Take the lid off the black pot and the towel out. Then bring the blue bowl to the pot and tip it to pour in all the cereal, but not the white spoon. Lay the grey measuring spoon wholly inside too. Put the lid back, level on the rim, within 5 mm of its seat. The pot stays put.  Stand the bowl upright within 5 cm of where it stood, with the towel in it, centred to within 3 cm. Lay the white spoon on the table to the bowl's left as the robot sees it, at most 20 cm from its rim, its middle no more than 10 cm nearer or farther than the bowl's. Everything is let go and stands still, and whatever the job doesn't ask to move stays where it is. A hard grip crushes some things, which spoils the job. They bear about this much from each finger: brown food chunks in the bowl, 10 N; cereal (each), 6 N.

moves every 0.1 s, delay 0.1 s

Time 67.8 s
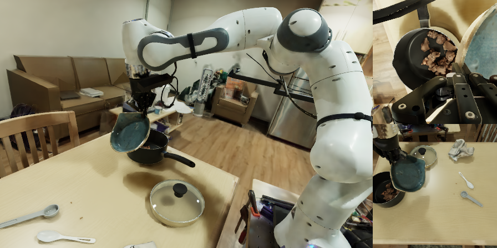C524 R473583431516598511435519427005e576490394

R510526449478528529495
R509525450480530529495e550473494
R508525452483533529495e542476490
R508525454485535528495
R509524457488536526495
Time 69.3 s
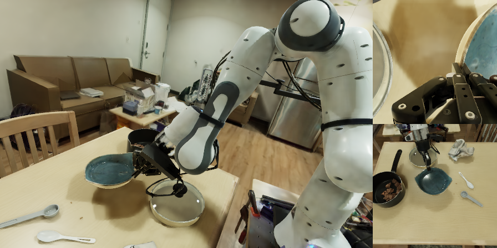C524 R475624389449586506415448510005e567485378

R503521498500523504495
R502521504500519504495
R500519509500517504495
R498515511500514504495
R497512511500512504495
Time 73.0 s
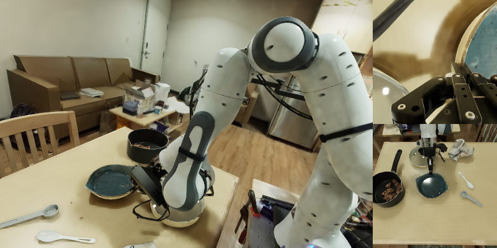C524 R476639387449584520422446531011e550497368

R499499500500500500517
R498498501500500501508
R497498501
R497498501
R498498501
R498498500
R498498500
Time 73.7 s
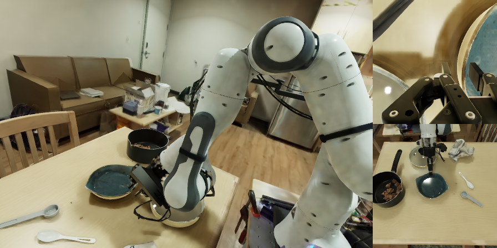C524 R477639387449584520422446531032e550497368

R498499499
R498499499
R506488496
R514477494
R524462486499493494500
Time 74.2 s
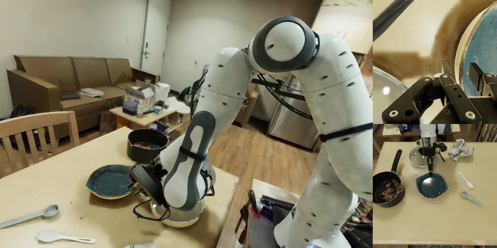C524 R476638387449584520423445532032e552495368

R533451478497486488500
R535450468495478480500
R535449463495473475500
R534454459497468472500
R532459457499466471500
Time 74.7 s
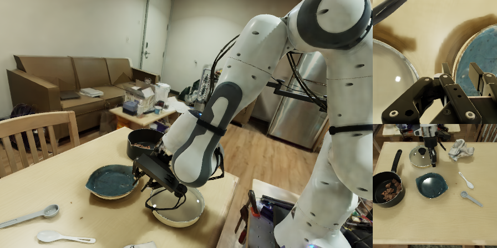C524 R483624378462592506409461516032e566479362

R528465454502463472500
R523470454504462474500
R518475454506459479500
R514478455507457484500
R512480453506455490500
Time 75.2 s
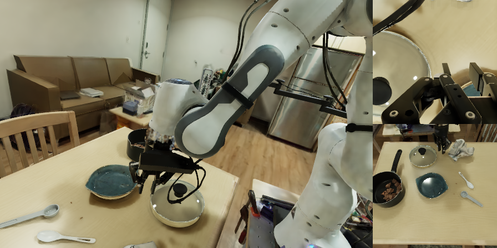C524 R491611359492600497405492470032e581469351

R511481451504454494500
R510481448503453497500
R510480447502452498500
R511481444502452499500
R512482442502453499500
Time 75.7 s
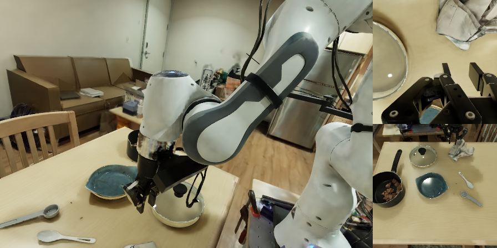C524 R494605339499600498437498423032e586466345

R511485444502459499500
R511488446501464499500
R508493456501472499500
R505496463501478499500
R502501475501485499500
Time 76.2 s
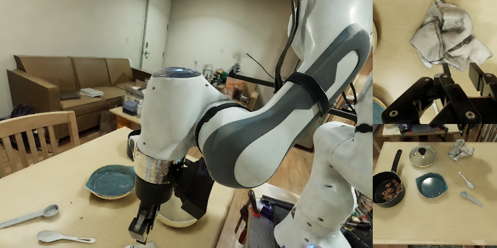C524 R497600318499600499479499402032e590465341

R500505482501489499500
R498505491501493498500
R497505495501495498500
R496505498501497498500
R496504498
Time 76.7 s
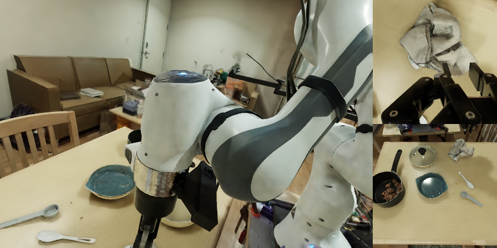C524 R498600312499600499489499401032e590465340

R496504498
R496504498
R496504498
R497503499
R498502500
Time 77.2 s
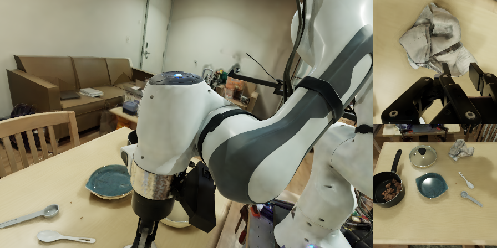C524 R498601312500600500491500400032e589466340

hold
hold
hold
hold
hold
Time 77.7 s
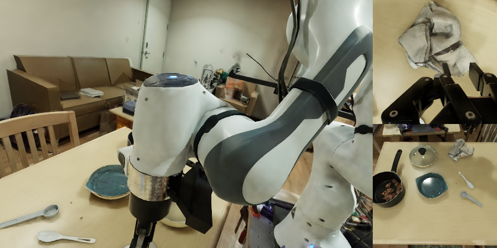C524 R497602312501600500491500400032e588466340

hold
hold
hold
hold
hold
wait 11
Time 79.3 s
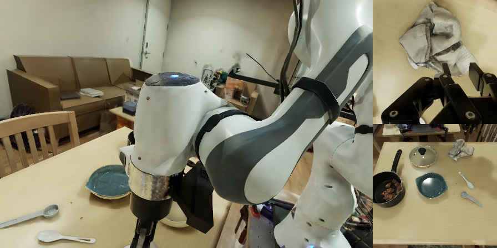C524 R497602312501600500491500400032e588466340

hold
R504512501500499501540
R508525502500499501540
R512541503500499501540
R513553503499499501536
R508557501499499501527
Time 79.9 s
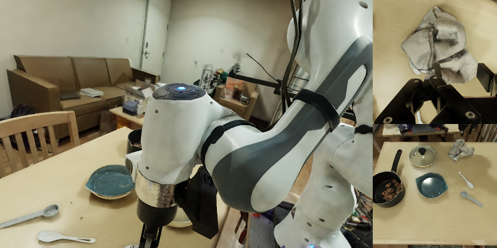C524 R501607313501600501492501400057e587467340

R502557498498499500519
R497550496498500500510
R494544495
R492537495
R490531494
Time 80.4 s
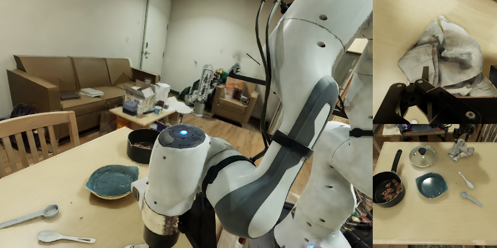C524 R505623315501600502493502400080e576471341

R489526494
R489523494
R490521494
R490520495
R491516495
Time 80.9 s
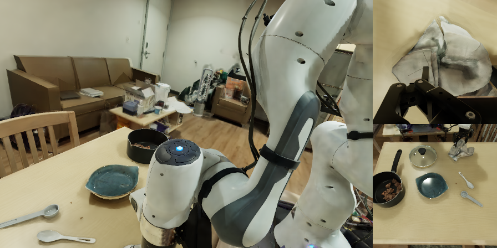C524 R505630314501600501492501400080e570474340

R491513495
R491510496
R491508496
R491508496
R493508496
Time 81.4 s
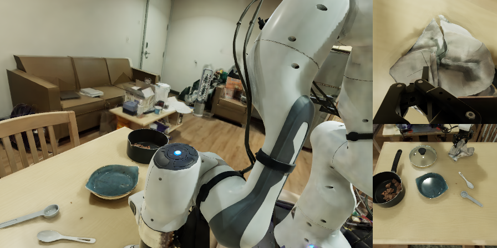C524 R504631314501600501492501400080e568476340

R495506497
R497504498
hold
hold
hold
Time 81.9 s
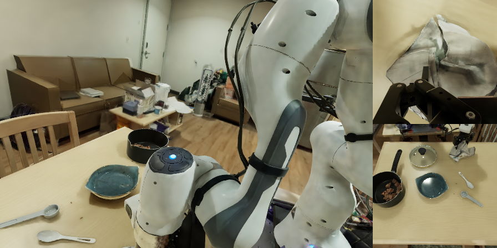C524 R502633313500600500492500400080e565477340

R502499501
R502499501
R502499501
R502499501
R502499501
R502499501
R502499501
R502499501
R502499501
R501499500
R501498500
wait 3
R501498500500500500460
R500498500500500500460
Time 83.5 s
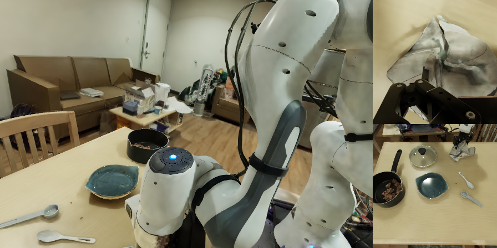C524 R502634313501600500492500400079e566477340

R500499500500500500460
R501500500500500500460
R503503500500500499460
R504506501500500499460
R502506501500500499460
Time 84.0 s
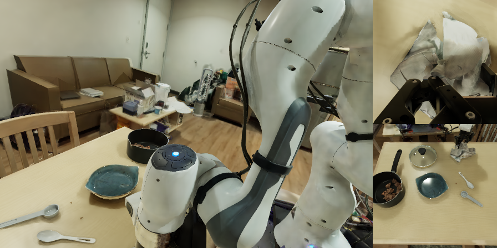C524 R502632313499600500493500400055e567476340

R502506501500500499460
R502505501
R501505501
R501505501
R501505501
R501492501
R501479501
R501460501
R501442501
R499433502
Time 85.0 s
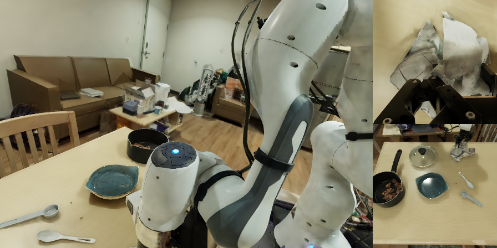C524 R502629313500600500492500400055e569475341

R499431504
R495438516
R490445527
R479453546
R470459559
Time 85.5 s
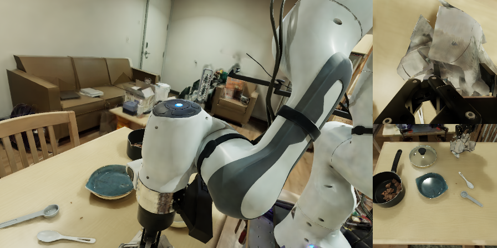C524 R500611318500600501491501400054e583468341

R461465569
R456470572
R454476572497498500490
R452482570497498499490
R449489569497497499490
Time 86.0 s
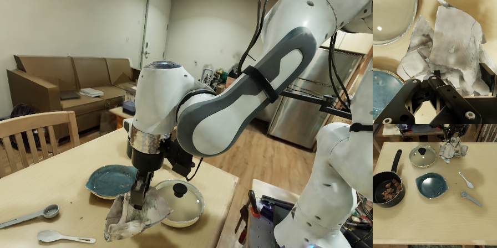C524 R489601346499600503490503401054e585467347

R447494569497497499490
R445500570497497499490
R445504571497497499490
R447511568497497499490
R448516564498497500490
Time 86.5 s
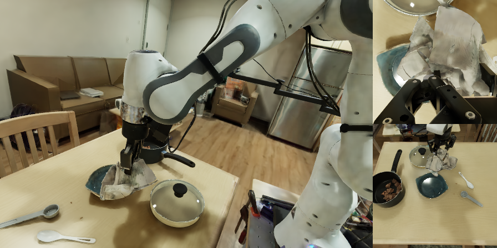C524 R474601374500600502490502401054e574473356

R457522548498497500490
R464526534498496500490
R474528517499496500490
R480528507499496500490
R483524503500496501490
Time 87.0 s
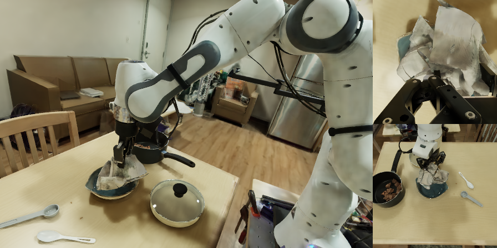C524 R466612390501600500490500401054e562483364

R484520502500497502490
R485514502500497502490
R485510502500497502490
R485506502500498503490
R486505502500498503490
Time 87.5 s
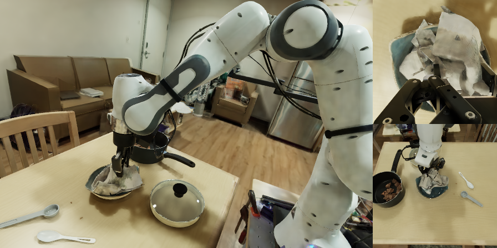C524 R465621390502600500491500400054e558488366

R488502502500498502490e494505497
R489499502500498502490e495504496
R489497501
R489497500499498502490
R489496500499498502490
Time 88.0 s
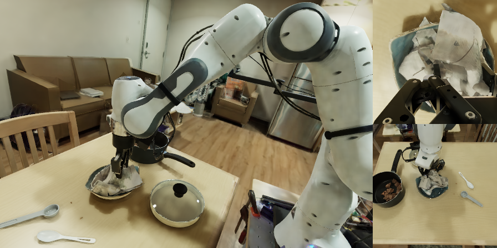C524 R464623391502600501491501400054e556489366

R489496500499498502490
R490497499
R492497498
R494498498
R497499498
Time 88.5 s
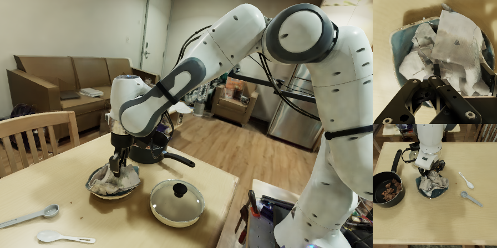C524 R462622391501600500492500400054e556489366

hold
hold
hold
hold
hold
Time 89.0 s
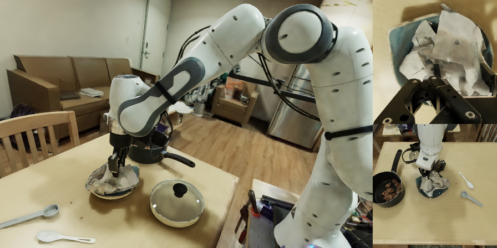C524 R461622391500600500493500400054e555490366

R501500500500500500533
R501500500500500500533
R501500500500500500533
R501500500500500500525
R501500500500500500517
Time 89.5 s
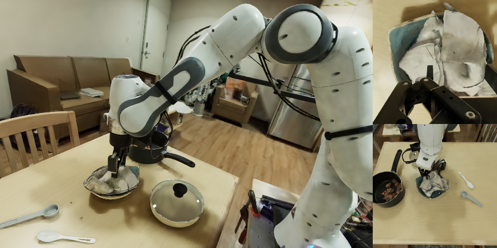C524 R461622391500600500493500400074e555490366

R501500500500500500508
hold
hold
hold
hold
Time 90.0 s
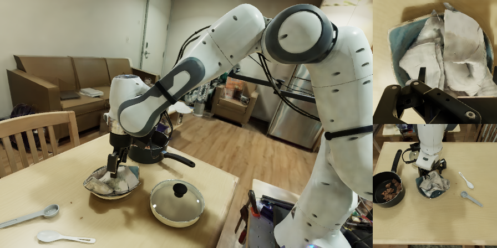C524 R461622391500600500493500400087e555490366

hold
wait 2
R501486500
R501473500
R501455500
R501440498500499500500
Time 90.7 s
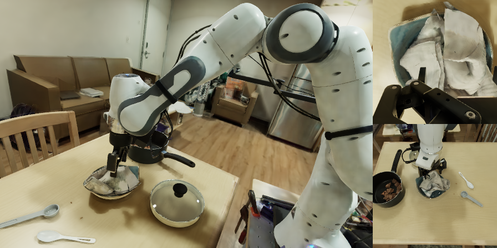C524 R461621391500600500493500400087e556489366

R496440491500496500500
R490446483500494500500
R477466470500490500500
R465483460501487501500
R452502451502482502500
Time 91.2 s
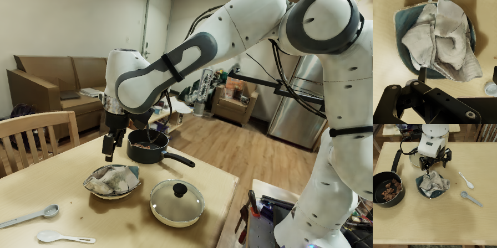C524 R456603387496600501499501400087e561484362

R443517448503479502500
R436530449504476503500
R432539452504475504500
R431544456504476505500
R431546459503477506500
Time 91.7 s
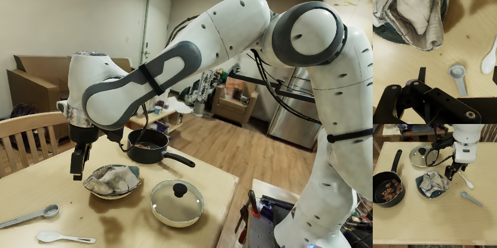C524 R438609365492600501526503403087e551493358

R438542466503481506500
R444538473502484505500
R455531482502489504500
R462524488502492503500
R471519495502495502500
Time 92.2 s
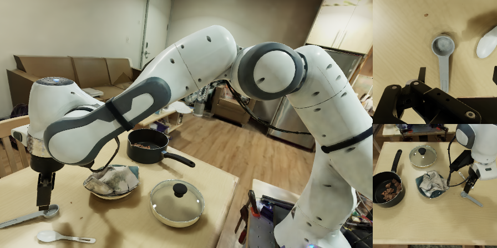C524 R421624351487599499545505411087e539510355

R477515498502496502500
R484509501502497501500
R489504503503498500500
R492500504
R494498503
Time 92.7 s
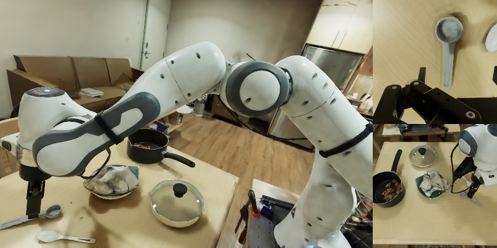C524 R415629349484599499549507413087e536519354

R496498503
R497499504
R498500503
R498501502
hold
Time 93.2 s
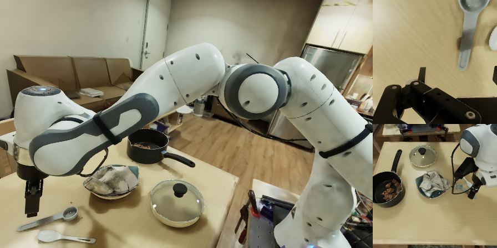C524 R414628350485599501550508414087e535520353

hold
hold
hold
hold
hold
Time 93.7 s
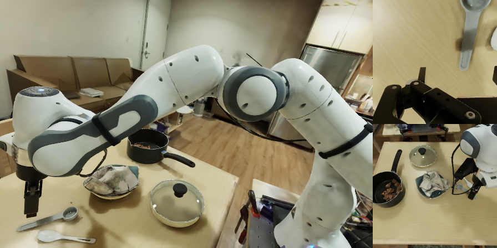C524 R414628350485599501550508414087e535521353

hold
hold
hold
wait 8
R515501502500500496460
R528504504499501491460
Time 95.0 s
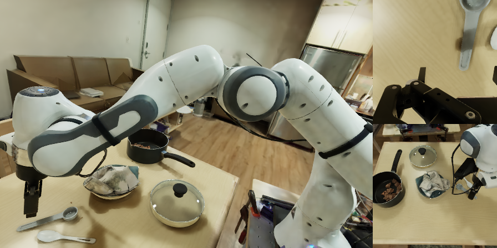C524 R414629350485599501549508413086e535521353

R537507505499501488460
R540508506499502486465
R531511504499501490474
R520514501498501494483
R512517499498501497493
